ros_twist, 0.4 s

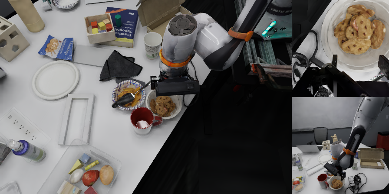R 423 364 97, 0 1 -100, 99 15 0, 71. Camera 479 749 785, 3 -45 -89, -100 -9 1

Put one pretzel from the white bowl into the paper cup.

twist: {linear: {x: -0.002, y: 0.009, z: -0.029}, angular: {x: 0.00, y: 0.00, z: 0.00}}
gripper: {position: 0.071}
